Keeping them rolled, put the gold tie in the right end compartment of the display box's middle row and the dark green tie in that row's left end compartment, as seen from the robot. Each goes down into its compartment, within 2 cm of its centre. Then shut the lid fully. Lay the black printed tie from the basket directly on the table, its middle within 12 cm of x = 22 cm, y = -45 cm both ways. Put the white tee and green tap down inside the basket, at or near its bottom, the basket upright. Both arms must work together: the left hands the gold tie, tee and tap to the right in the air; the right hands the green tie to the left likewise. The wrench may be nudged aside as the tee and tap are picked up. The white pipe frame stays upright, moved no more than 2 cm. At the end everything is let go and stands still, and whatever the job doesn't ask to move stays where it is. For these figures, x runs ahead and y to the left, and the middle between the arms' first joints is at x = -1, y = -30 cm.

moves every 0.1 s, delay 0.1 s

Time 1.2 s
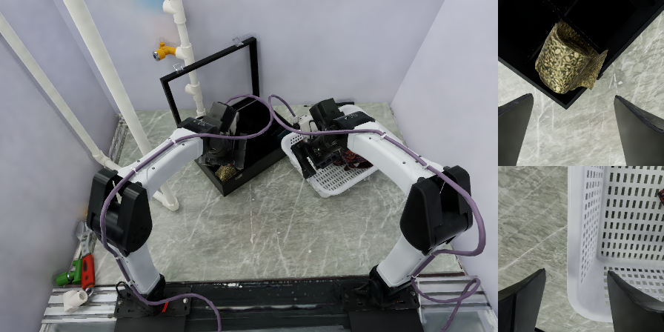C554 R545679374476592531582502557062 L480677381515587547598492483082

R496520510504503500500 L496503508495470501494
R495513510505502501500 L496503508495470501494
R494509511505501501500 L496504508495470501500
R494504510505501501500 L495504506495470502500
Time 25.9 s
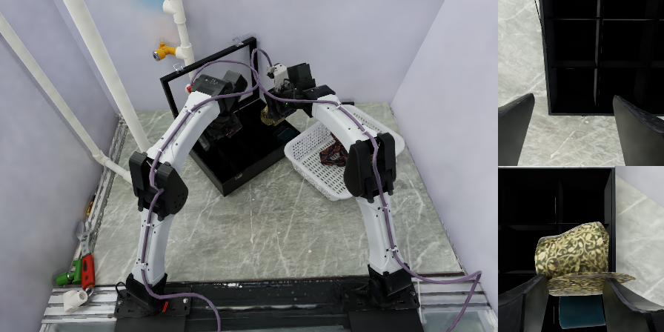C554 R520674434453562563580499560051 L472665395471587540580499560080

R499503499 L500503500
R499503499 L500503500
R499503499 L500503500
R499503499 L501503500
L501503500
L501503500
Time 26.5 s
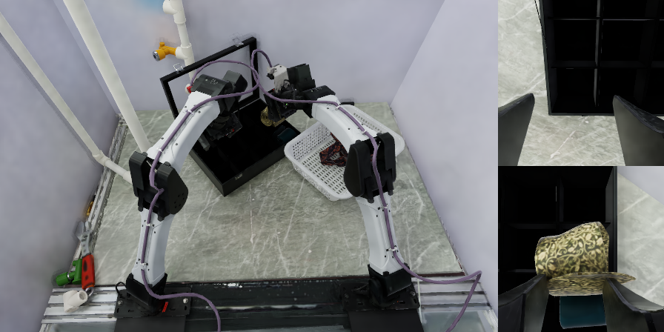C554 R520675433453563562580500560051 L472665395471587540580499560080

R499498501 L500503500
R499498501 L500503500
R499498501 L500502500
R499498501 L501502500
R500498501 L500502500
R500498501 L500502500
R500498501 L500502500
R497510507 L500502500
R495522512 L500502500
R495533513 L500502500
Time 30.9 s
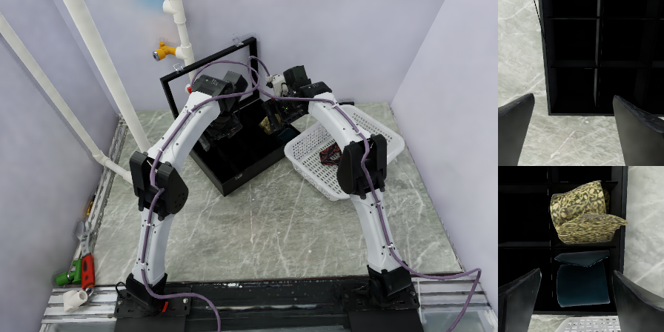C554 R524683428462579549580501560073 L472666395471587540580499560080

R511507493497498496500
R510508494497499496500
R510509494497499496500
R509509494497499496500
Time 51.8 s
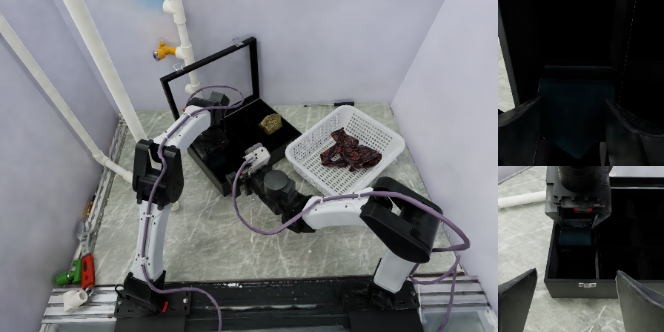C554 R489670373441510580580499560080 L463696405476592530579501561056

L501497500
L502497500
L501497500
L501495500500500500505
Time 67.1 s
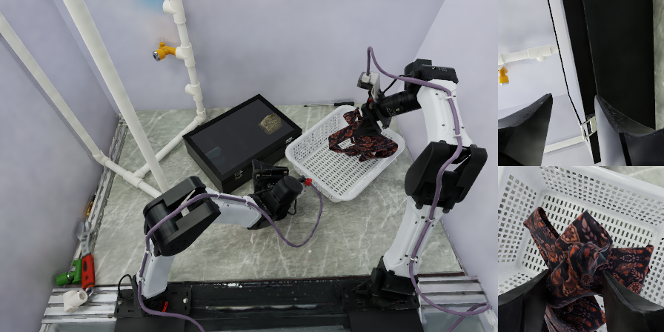C554 R579662398434569529548509587051 L503682380495530595500595470044

R471469471512504497490 L463478475499492487500
R473474473511505497490 L456488479497488485500
R476484473508506497490 L452500482496486482500
R477490474507506497490 L450506483495484480500
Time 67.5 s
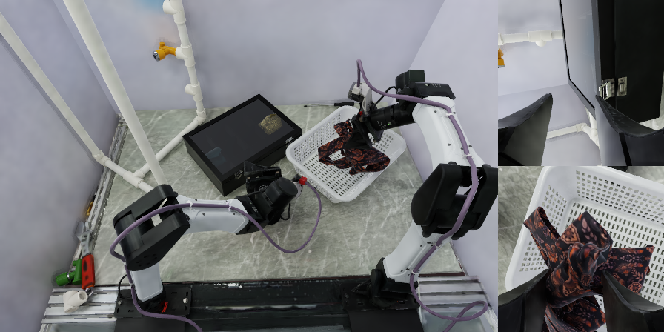C554 R569658386434568532549507587050 L497674373495531595514594470044

R477491474507506497490 L446508484495483479500
R477489474507506497490 L447507484495482477500
R477487475508506497490 L450507482496483476500
R477488475507507497490 L453509480496484476500
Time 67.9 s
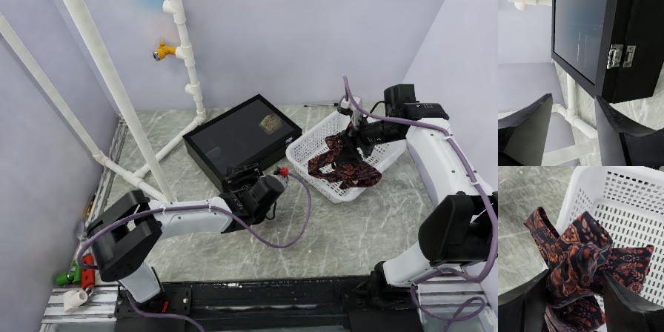C554 R560658374435568534552507585050 L484673370487536593537588471044

R477490474507507497490 L455512478495485476500
R478491475506508497490 L456513477495485476500
R478491475507508498490 L458513476496485475500
R479491476507509498490 L459513475496484475500
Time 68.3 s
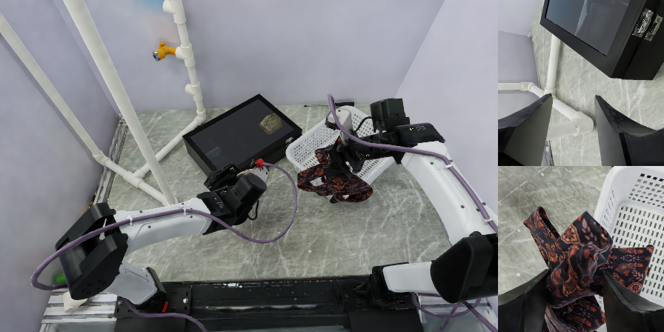C554 R551658362437569535554506584050 L472672365483540590561576477044

R479491476507510498490 L461514474497485475500
R478491477507510499490 L462514473497485476500
R478491479507510499490 L463515472497485477500
R479492479506511500490 L464515471497485477500
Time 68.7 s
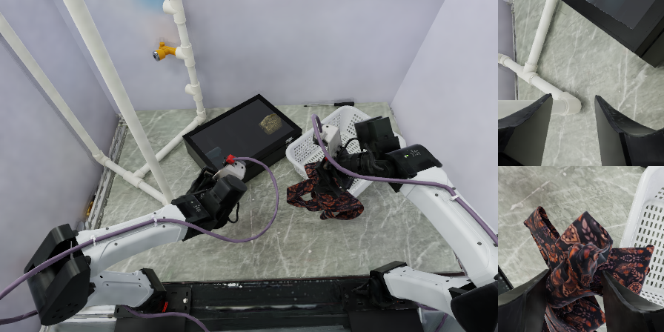C554 R542658350439570537555504583050 L462672359481544588581558488044

R480494482506512500490 L466515471498484477500
R482496484507512500490 L467517470498484477500
R487504492507512501490 L469517470498485477500
R490510498508511501490 L470518470498485477500
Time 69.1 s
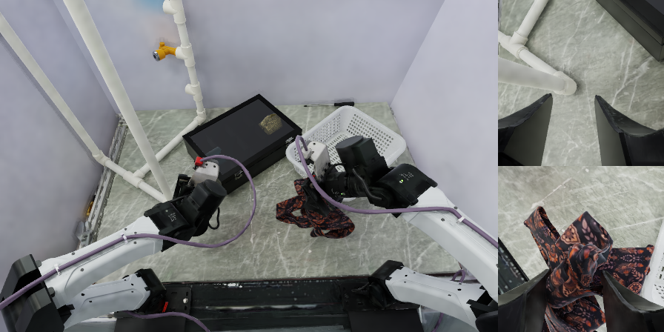C554 R535660339441572538557504582050 L453671352480547586593536502044

R496519507508511502490 L471517469498485478500
R497524512509509503490 L472518469499485478500
R497526515509507504490 L470519472498483481500
R496524517510505505490 L467521474497481484500
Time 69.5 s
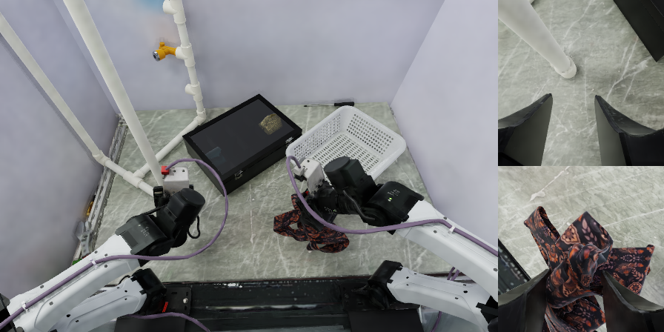C554 R534671335446574539561504579050 L446671345480548585598511516044

R493520518511504506490 L462522480495478489500
R492517519512503506490 L459524483493477492500
R492514519512503506490 L455525486491475495500
R491511519512503506490 L454524487491475497500
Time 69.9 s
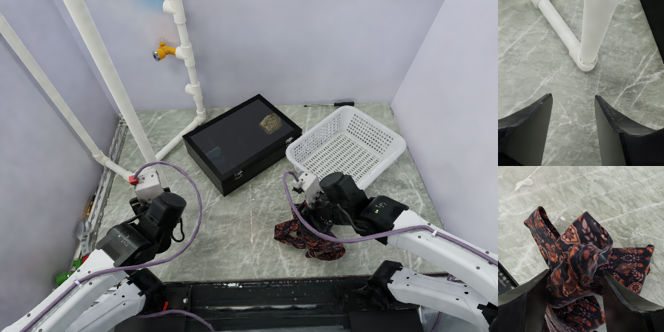C554 R535684334446575539562504578050 L434672341469551580592497538044

R491505519512503506490 L456522486491476497500
R492503518511503505490 L457522485491477497500
R496503514508503502490 L459522482490477496500
R499504510506503501490 L460522481490477496500
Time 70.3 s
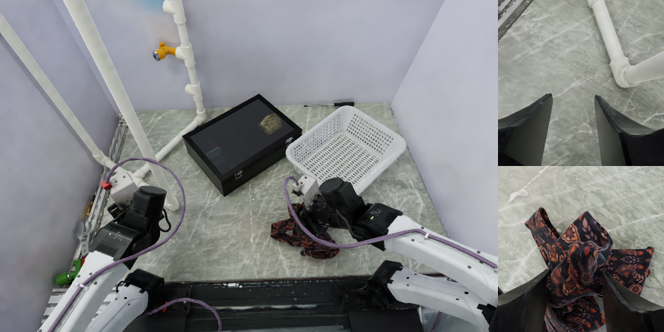C554 R533687337443570543562503578050 L419674339449555566577495563044

R501504507504503499490 L463522478490478496500
R502504506503503499490 L464521476491478495500
R503505505503503498490 L466519473493478495500
R503504505503503498490 L467519471493478494500
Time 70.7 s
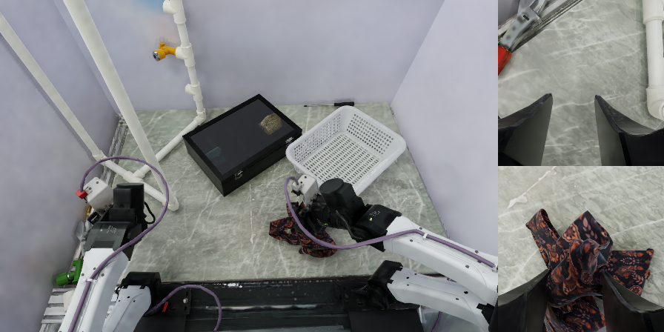C554 R532687338442568545563502578050 L406677333435560547556495582044

R503504504502502498517 L470519469493478494500
R504504503501502498517 L471519468493478493500
R504499502500502498525 L474519466494479493500
R504492502501502498511 L476518464495479493500
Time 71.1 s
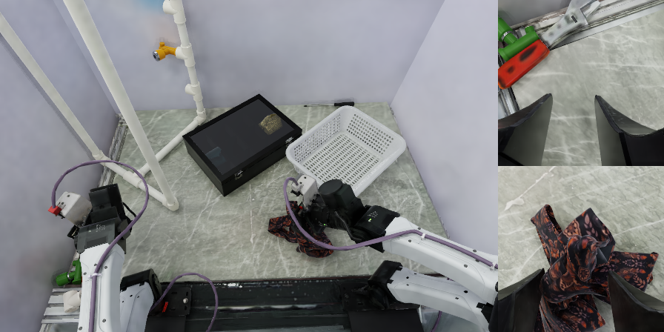C554 R532688339443568546563501577065 L395679325428564526531495595044

R501476503501501500507 L480517463496479493500
R499463503 L482517462496479492500
R496446505503500503500 L485518461496479492500
R494436506504500504500 L487518460497479491500
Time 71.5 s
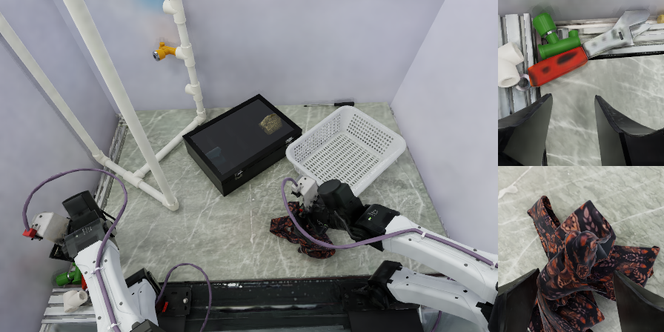C554 R534688338447572545564500577074 L386681313426567506503495600044

R495447505504500504500 L494515473498487493500
R498452503503500503500 L496514475498489494500
R500459500502500502500 L498513478499490494500
R499457500502500502500 L498513476499489494500
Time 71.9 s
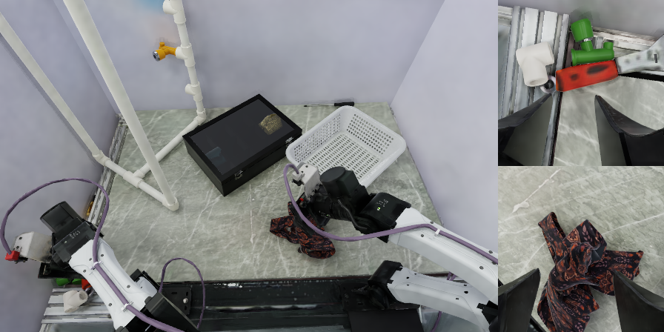C554 R533677339446571546565500576074 L382682304430570491483496599044

R497460503504500504500 L499512481499491494500
R498470502503500503500 L501511486499494495514
R498479501503499503500 L501511488499496495514
R498480502503499503500 L501510486499495496511
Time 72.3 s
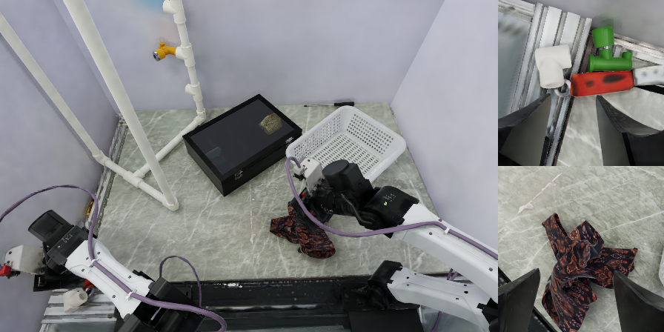C554 R534671339447571546565500576074 L381684298433573483472497596051

R496478504504499504500 L501509487499495496500
R495478504504499505500 L501509489500496496500
R495477505505499505500 L501509490500496496500
R495479504505499505500 L501509490500496497500
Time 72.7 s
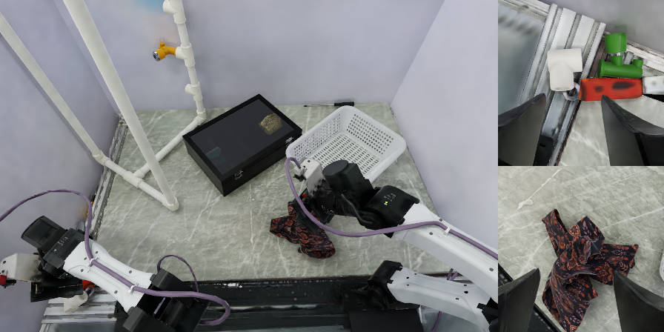C554 R534670338447571545565500576074 L380684294436574478464497593057

R496485503504499503500 L501508492500497497500
R498491501 L501507495
R499496501 L501507497
L501507499
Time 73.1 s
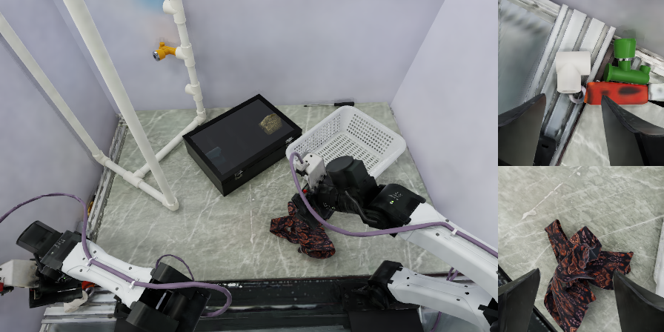C554 R533666340444568548565499576074 L380685292438574475460497592057

L501506499
L501506499
L501506499
L501506500
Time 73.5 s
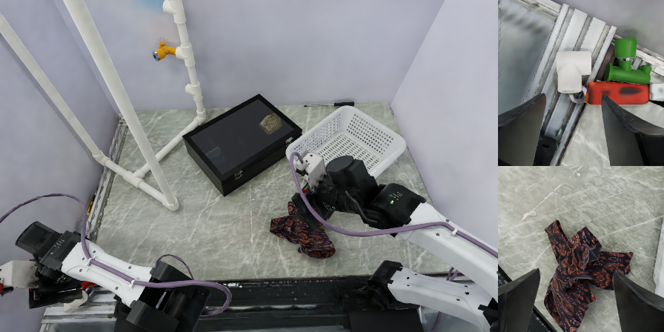C554 R533666340444568548565499576074 L380685291438575475460498592057

L502506500
L502505500
L502504499
hold
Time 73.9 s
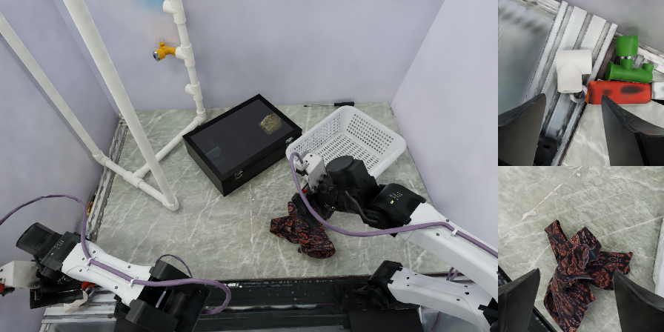C554 R533666340444568548565499576074 L380686291439576476461498592057

hold
hold
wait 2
L498511497
L496522494500498500500
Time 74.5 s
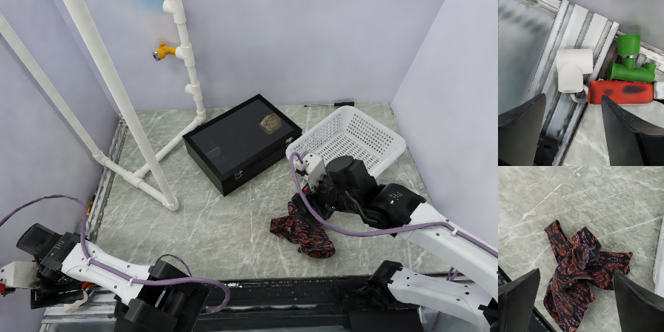C554 R533666340444568548564499576074 L380687291440576476461499592057

L495531493
L493531495500498501500
L490525499501499503500
L489521501501500504500
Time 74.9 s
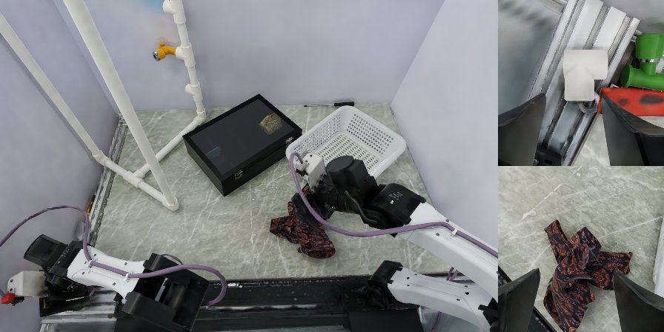C554 R533666340444568548564499576074 L381697288443577473458501591057

L490514502502500505500
L490508502502500505500
L491502503502500504500
L493499502501500503500
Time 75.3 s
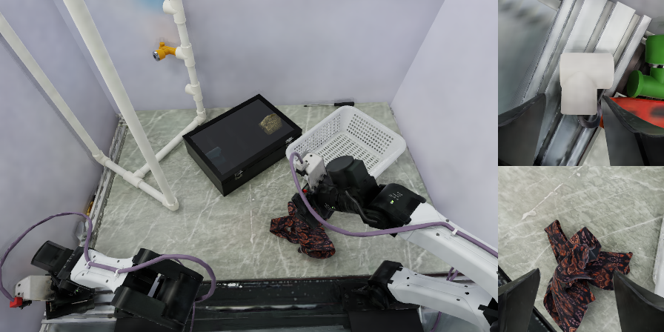C554 R533666340444568548564499576074 L380703288442577473458501591057

L495499502
L497499501
L498499501500501501468
L499499501500501501468
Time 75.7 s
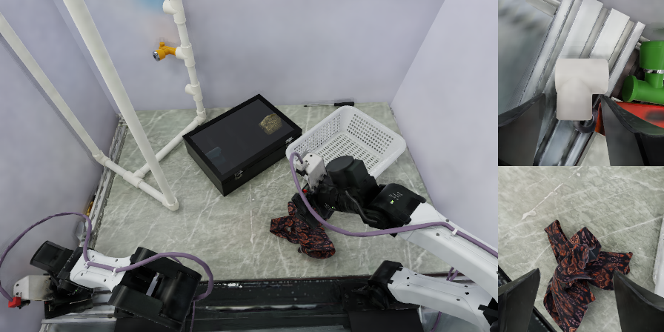C554 R533666340444568548564499576074 L379703288441576473458499591053

L500499501500500500476
L500499501500500500493
L500499501500500500493
L500500500500500500493
L500497500500500500485
L500495500
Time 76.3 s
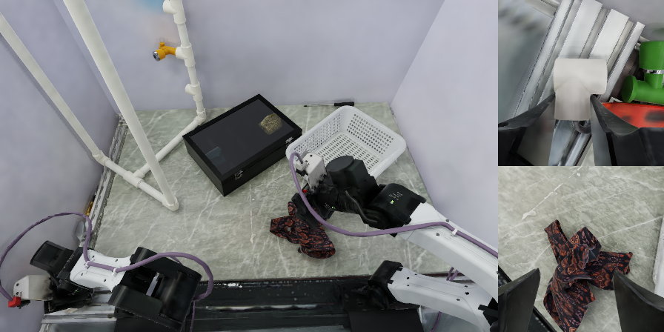C554 R533666340444568548564499576074 L378703288441576473458499591033

L501487501
L501478501
L502466502
L502456503
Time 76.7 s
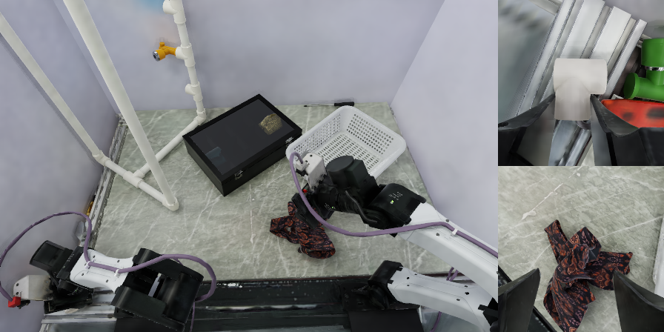C554 R533666340444568548564499576074 L379701288441576473458500591033

L505456508500503501490
L510460512499505501490
L513470518498510500490
L513477523498513501490
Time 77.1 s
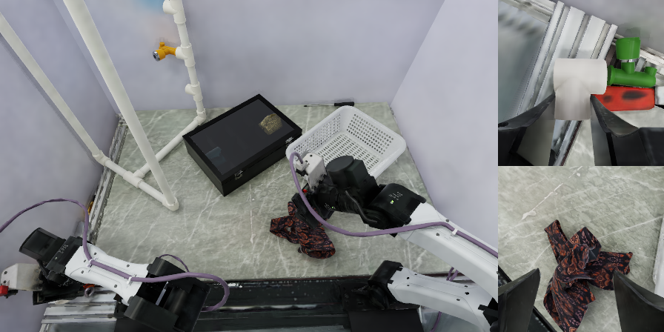C554 R533666340444568548564499576074 L379690292438575478464497593033

L513483528498516503490
L512485532498518504490
L513485533498520506490
L513484533499520507490
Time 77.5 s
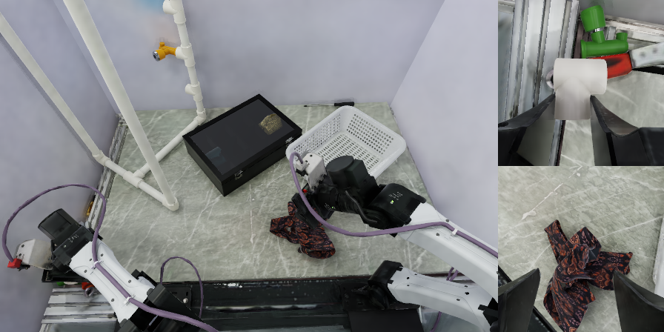C554 R533666340444568548564499576074 L384687303434575492487499599033

L514483532500520508490
L515483531501519508490
L518484529501519508490
L520485528502519508490
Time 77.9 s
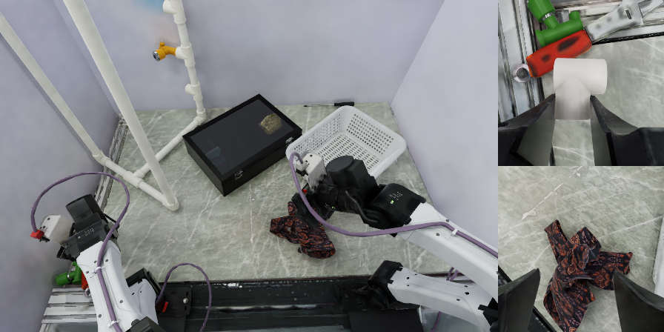C554 R533666340444568548564499576074 L391685315431572511515499599033

L522484526502519508490
L523485524503519507490
L525486521503519507490
L526486520503519507490
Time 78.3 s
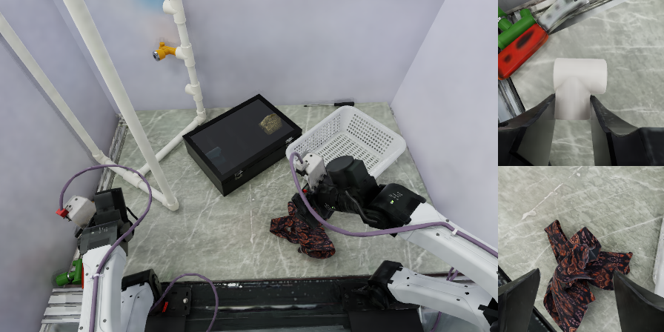C554 R533666340444568548564499576074 L400683325434568531542499591033

L528486517504520507490
L529486516504519507490
L529486513504519506490
L530488511504519506490
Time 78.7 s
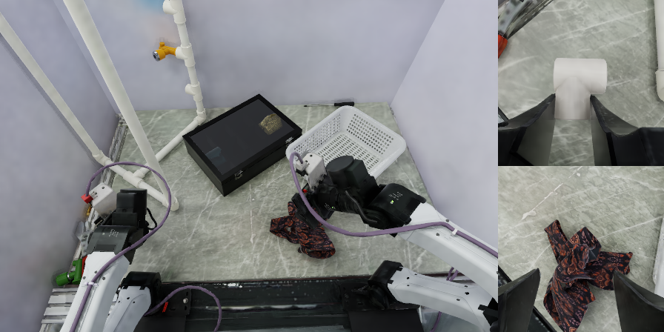C554 R533666340444568548564499576074 L412681332443564551566498576033

L531488508505519505490
L532487507506519505490
L532487504506519505490
L531488502506519505490
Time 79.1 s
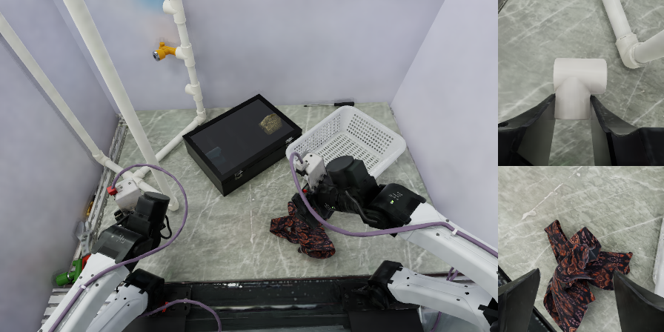C554 R533666340444568548564499576074 L425679335458561568584498554033

R498501501498501500500 L531488500506518505490
R496501502497502500500 L531488500507517504490
R490502505493506499500 L531489503506513505490
R484501508489509498500 L531490507506510506490
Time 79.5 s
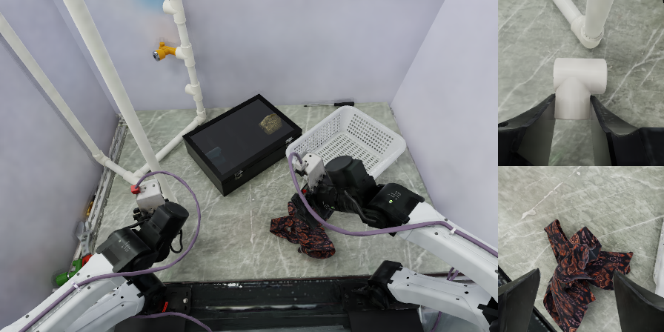C554 R533667340445569547565499576074 L438678335476557579595498530033

R475496512485513498500 L532492512506505508490
R472493516483517497500 L536489517507502506490
R472494516481520496500 L540485520510499504490
R475498514479521495500 L543483521512498502490
